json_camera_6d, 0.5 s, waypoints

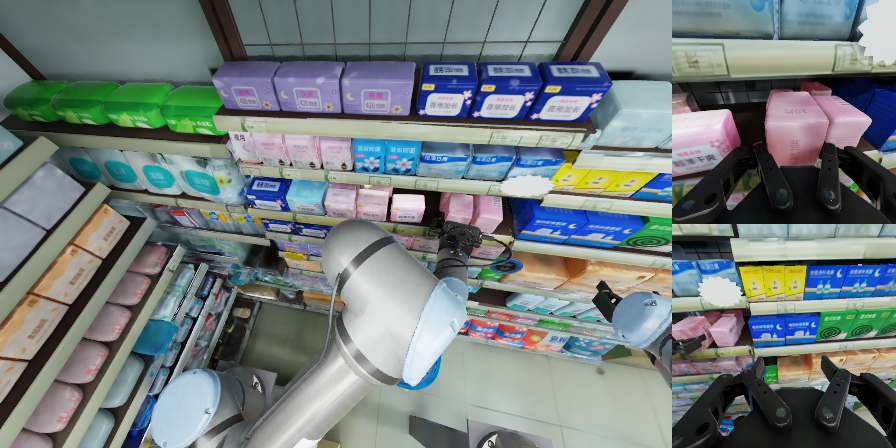R 625 140 577, 30 -51 81, 95 19 -24, 87. L 365 -17 816, 36 -61 71, 93 24 -27, 64. Camera 764, -10 -55 -83
{"right": {"position": [0.625, 0.140, 0.577], "rotation": [0.031, -0.840, -0.542, 0.953, 0.189, -0.238], "gripper": 0.087}, "left": {"position": [0.365, -0.017, 0.816], "rotation": [0.003, -0.758, -0.653, 0.931, 0.240, -0.275], "gripper": 0.064}}

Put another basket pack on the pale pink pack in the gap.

{"right": {"position": [0.625, 0.140, 0.577], "rotation": [0.031, -0.840, -0.542, 0.953, 0.189, -0.238], "gripper": 0.087}, "left": {"position": [0.367, -0.027, 0.828], "rotation": [0.004, -0.758, -0.652, 0.931, 0.241, -0.274], "gripper": 0.024}}
